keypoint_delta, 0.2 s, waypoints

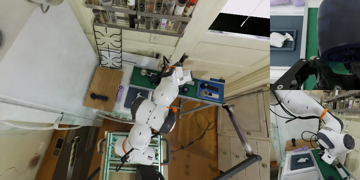R 151 1010 418, -71 69 16, 23 0 97, 39. Camera 1152, -1 95 31, 100 1 0

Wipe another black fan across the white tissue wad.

R500514498509499538491498462
